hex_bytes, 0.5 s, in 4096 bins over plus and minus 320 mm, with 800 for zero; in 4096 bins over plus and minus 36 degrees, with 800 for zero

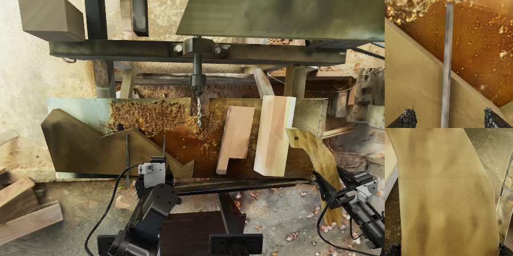R 421 514 -230, -25 77 59, 94 4 34, 61. L -94 531 -222, 2 94 34, 100 -2 -1, 46. Camera 637, 1 99 -17, 100 -1 0

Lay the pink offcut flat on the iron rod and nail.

80080080080080080088B947A9985961EA33794000
